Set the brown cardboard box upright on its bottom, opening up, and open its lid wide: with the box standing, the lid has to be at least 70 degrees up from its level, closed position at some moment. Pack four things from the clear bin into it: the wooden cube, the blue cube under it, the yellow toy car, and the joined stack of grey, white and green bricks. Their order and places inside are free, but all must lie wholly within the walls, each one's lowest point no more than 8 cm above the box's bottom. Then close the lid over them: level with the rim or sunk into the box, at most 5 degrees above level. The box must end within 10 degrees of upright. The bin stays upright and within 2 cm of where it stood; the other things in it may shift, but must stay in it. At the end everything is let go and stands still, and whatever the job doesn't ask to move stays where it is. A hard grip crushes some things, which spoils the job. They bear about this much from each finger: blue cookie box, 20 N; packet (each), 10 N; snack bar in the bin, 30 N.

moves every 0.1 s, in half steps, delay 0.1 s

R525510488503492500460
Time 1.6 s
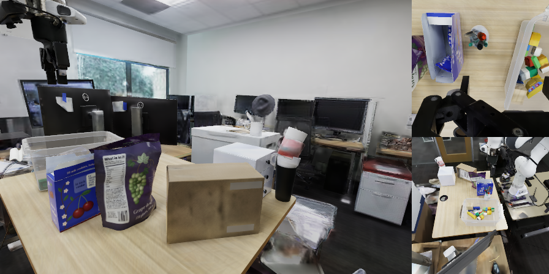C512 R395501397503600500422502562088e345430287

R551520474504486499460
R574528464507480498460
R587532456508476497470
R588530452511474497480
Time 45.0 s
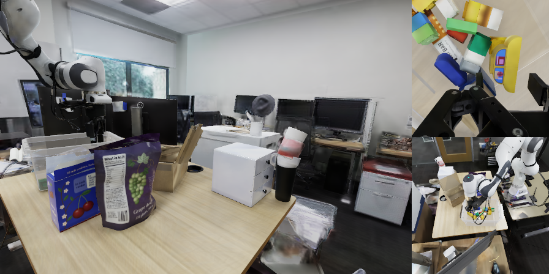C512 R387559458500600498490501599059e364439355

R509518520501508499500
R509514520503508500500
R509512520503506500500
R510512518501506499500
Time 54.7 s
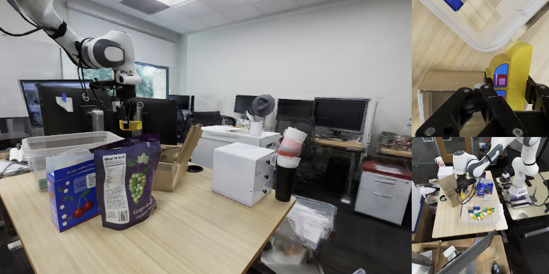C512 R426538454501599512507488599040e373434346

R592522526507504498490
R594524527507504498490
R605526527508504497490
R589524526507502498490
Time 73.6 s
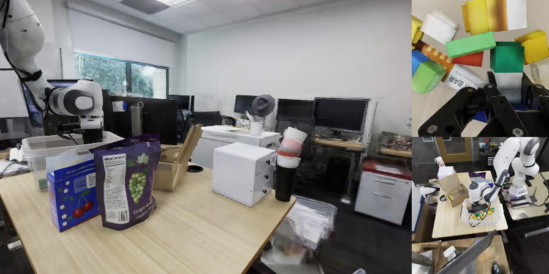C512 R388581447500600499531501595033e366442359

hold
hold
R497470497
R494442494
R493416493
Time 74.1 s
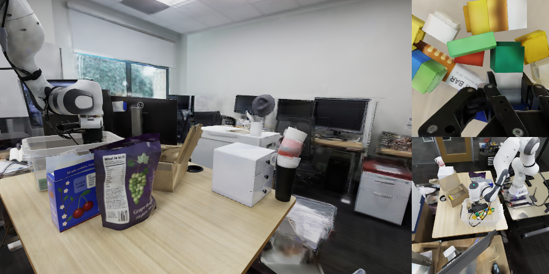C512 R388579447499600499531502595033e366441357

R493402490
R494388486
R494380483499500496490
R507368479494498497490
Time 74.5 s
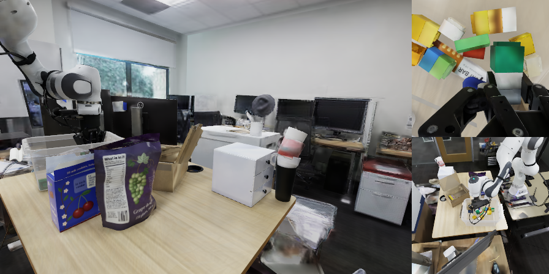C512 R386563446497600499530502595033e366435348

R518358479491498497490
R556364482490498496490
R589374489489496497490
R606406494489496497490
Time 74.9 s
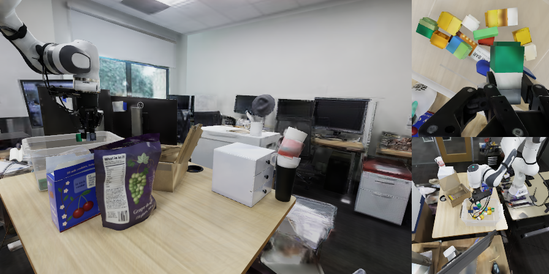C512 R389542442496600494528507596033e367430338

R615436500489494497490
R610456504489494497490
R584478512491494494490
R585486516491494494490
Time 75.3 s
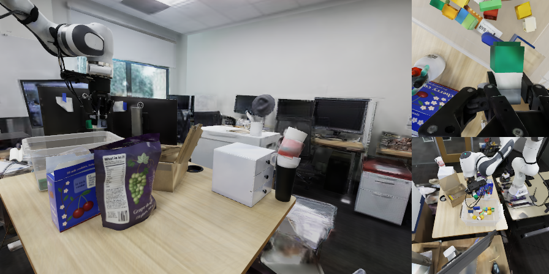C512 R402532438494599490527511596033e369430336

R592492517489492494490
R608490516487492496490
R595494517489494494490
R599498518490494496490
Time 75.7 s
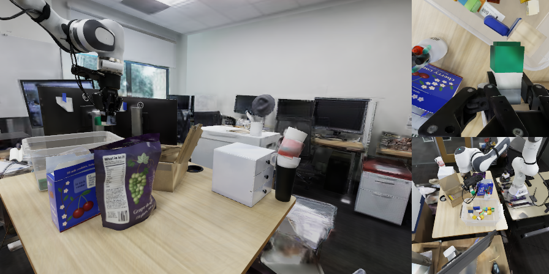C512 R413529437494599486524515596033e372431339

R602502518489492494490
R612502517487492496490
R596506518490494496490
R599510518490494496490
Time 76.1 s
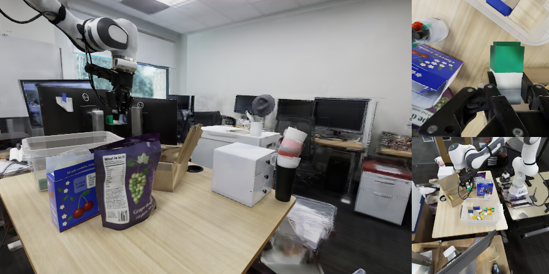C512 R424527436494598483522518596033e374433343

R603514517487492496490
R612514517487492496490
R596516518489494497490
R599522518490494496490
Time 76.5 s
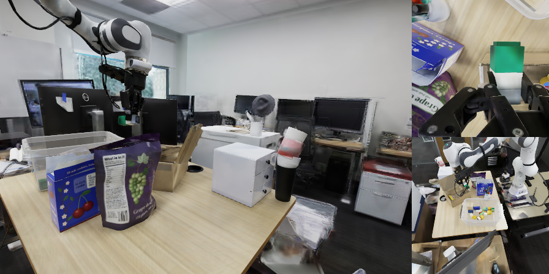C512 R436528435494597479520522595033e378437349

R602528518489494497490
R609532517489494497490
R591530519491494497490
R591542519491494497490
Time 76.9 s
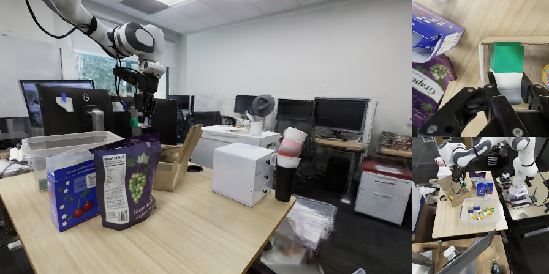C512 R448530434494597475518526595033e383442355

R589552520491494497490
R592556520490494499490
R582552519491496497490
R567556520493496499490
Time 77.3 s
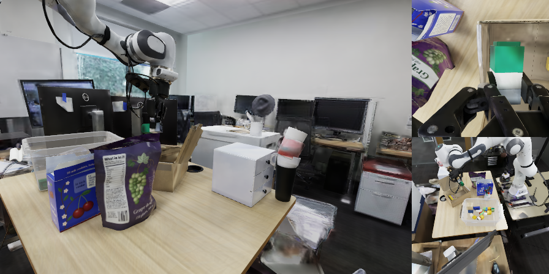C512 R458536433494596471516529594033e388447360

R551556522496496499490
R540554522
R536550521
R534544519
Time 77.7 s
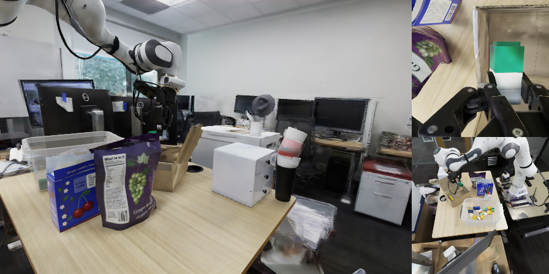C512 R461542433493595469515532594033e391452363

R534540522
R534538522
R534536522
R534538522
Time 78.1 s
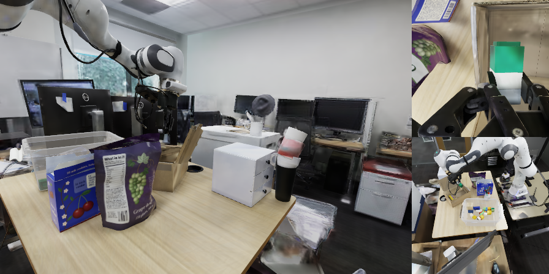C512 R463545432493595469515532593033e392454364

R534538522501496496490
R531534522
R530528524
R527524524
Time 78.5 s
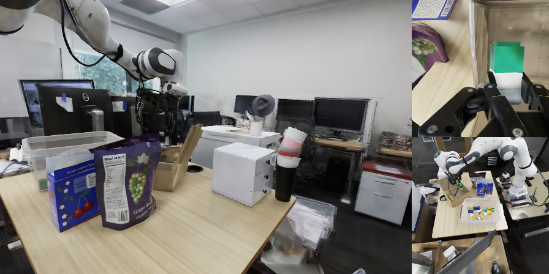C512 R464547432493595468515533593033e392455365

R527520524
R526520522
R526520522
R523520519
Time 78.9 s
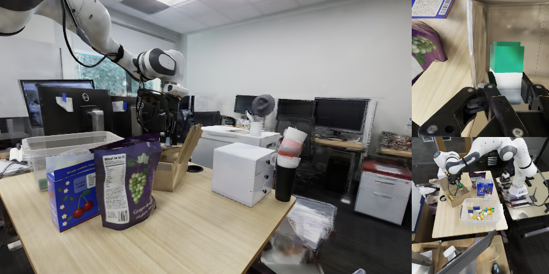C512 R465548433494595469514532594033e393456366

R516514515
R509508508
R503500506
R499494501
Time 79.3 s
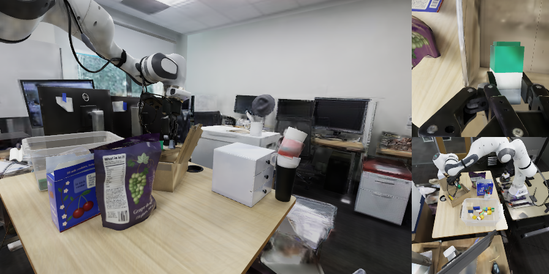C512 R467550436495595469514532594033e394459368

R497492497
R496494496
R496496493
R496498493
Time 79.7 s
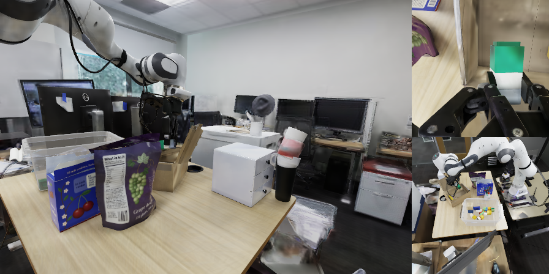C512 R467550436496595469514531594033e394459368

R496498493
R494498494
R494498494
R494498494
R494498494
R494498494
R494498494
R494498494
R496498496
R497498497
hold
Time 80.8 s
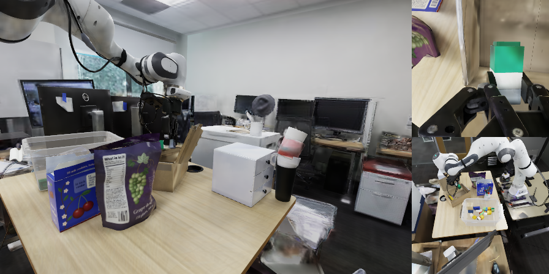C512 R467549435495595469514531594033e394458367

hold
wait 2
R500530497
R498560493
R501574493
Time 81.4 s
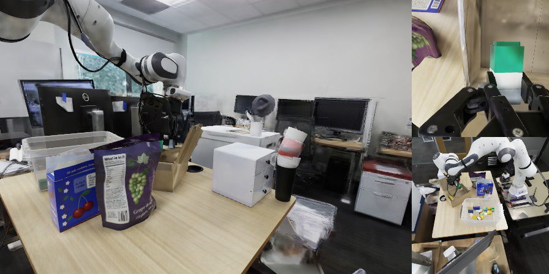C512 R466551434494595468514532594033e394458367

R506590494
R508598497
R508592500
R510586501
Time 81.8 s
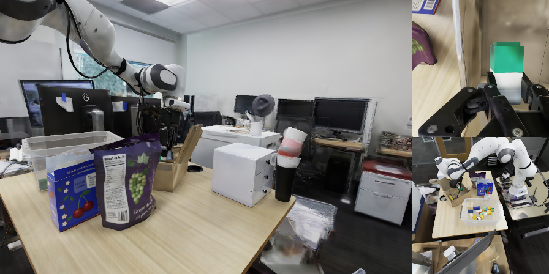C512 R466563431494594468514533593033e394459368

R510576504
R510564507
R511556508503498497490
R511540511
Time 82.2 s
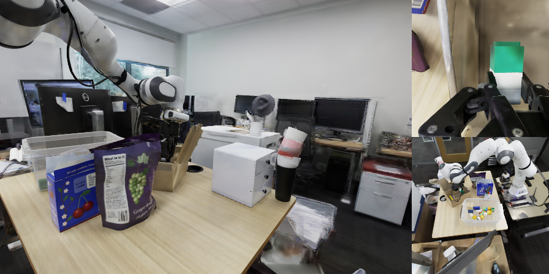C512 R465572430494594467514533593033e395461369

R513536513
R513534513
R513534513
R511536511
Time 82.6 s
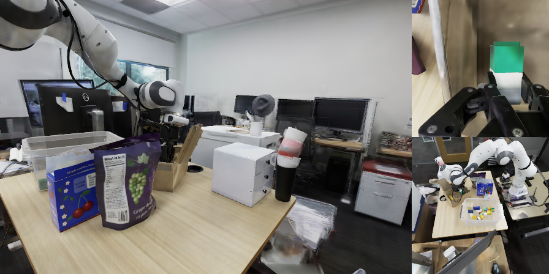C512 R465575429494594467514533593033e395462370

R511536511
R511538511
R513532513
R513526513
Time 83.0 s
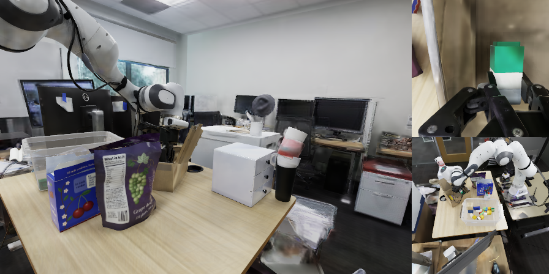C512 R465578429494594467514533593033e395463371

R514522514
R514518514
R513518515
R513518515
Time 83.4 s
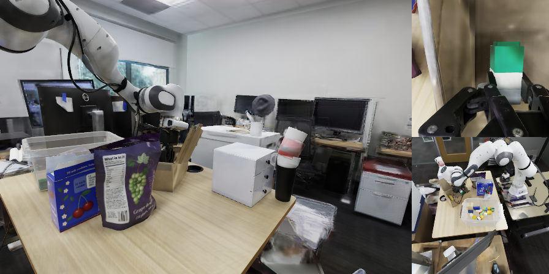C512 R465578429495594467514533593033e395464371

R511516511
R510512510
R510504507
R507500507
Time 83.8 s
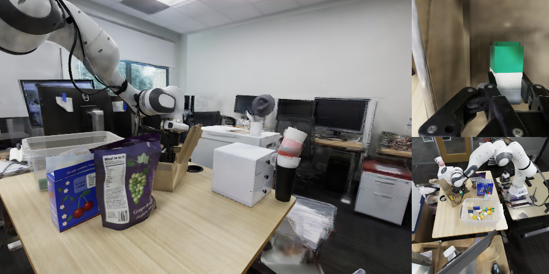C512 R466580430495595469514532594033e396465371

R504498507
R501500504
hold
hold
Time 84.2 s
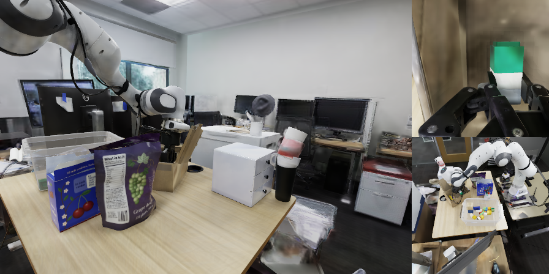C512 R467580431496595469514531594033e396465371

hold
R497498497
R497498497
R497498497
R497498497
R497498497
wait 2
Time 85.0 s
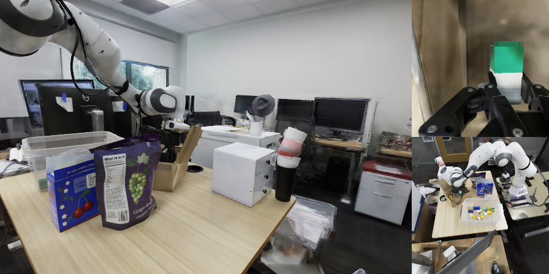C512 R467580431495595469514531594032e396465371

hold
hold
hold
R500496500500500500540
R500494500500500500540
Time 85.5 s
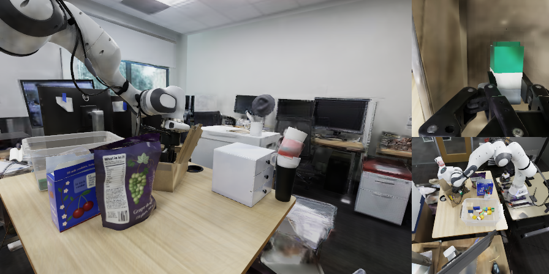C512 R467580431495595469514532594032e396465371

R502456507500500500540
R502418516500500500532
R505380521500500500523
R506354523501500499513
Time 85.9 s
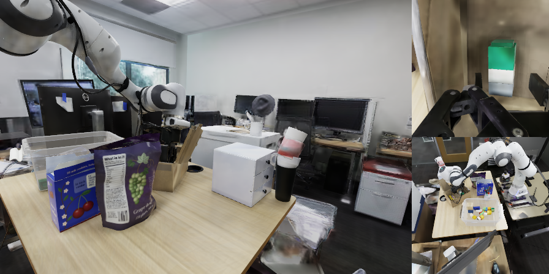C512 R467573433494595469513532594071e396464371

R506340523
R506338520
R495344523
R483352529
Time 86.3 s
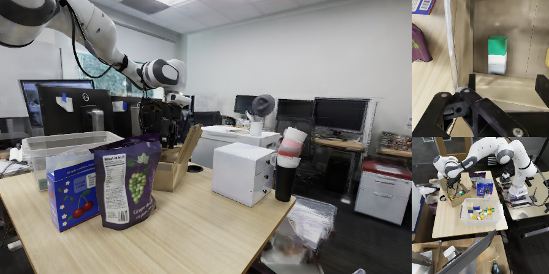C512 R466549438493595470513530594075e395461369

R454372539491490494500
R429390548487480493500
R414424551486474492500
R414450548486472489500
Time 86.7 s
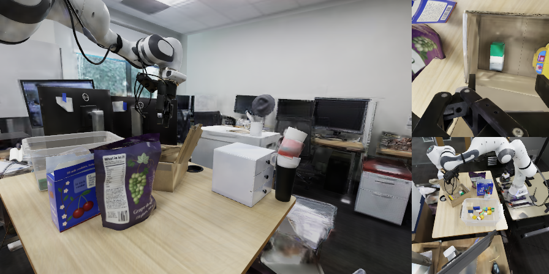C512 R456530445495594467505534594075e392459369

R421470541486472489500
R451484525489480492500
R452494520489478492500
R449498520487474493500
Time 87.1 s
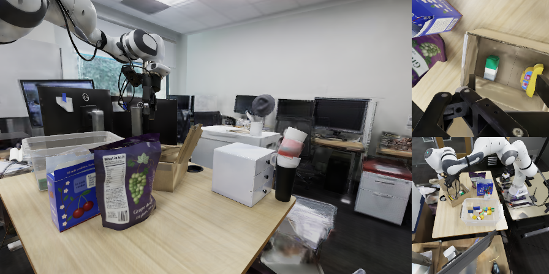C512 R443526450502592462495538592075e386460372

R437502525487470493500
R448502525489476492500
R444506523489474492500
R441512523489470492500
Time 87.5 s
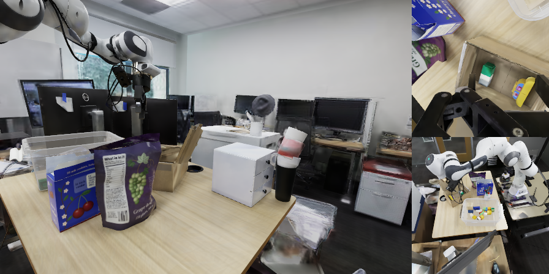C512 R433526454508590457484543589075e381460374

R434516525486468492500
R452514518489476492500
R449522515489474492500
R448528513489472492500
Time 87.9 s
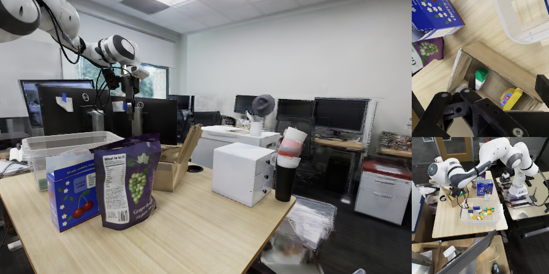C512 R422529457515588454474548584075e376462376

R437536514487468493500
R451530508490474493500
R452540503490474493500
R453550502490472493500
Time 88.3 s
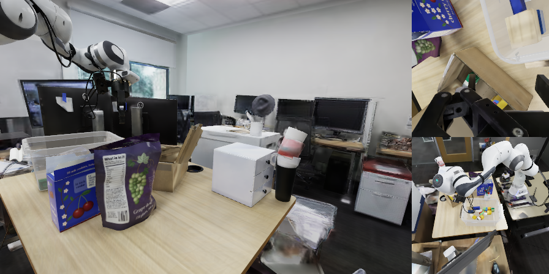C512 R412533459522585451464553577075e371463378

R449562501490468493500
R462552502493474493500
R470562493493474493500
R479572488493474493500
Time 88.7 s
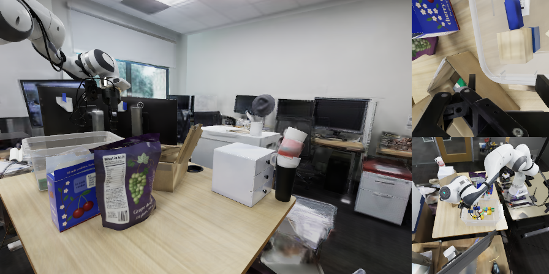C512 R404541459528582450456558569075e367463378

R483580480493472493500
R487566482494476494500
R497558477497482494500
R507548476499486496500
